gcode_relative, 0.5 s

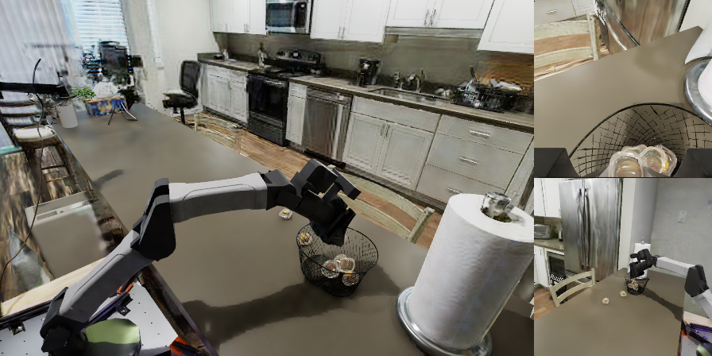R 587 -249 100, 74 -33 -59, -41 -91 -1, 34. Camera 74 -534 578, 59 65 -48, 75 -66 3

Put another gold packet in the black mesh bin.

G91 G1 X0.9 Y-3.1 Z-17.3 A0.6 B1.3 C-0.1 S31.5
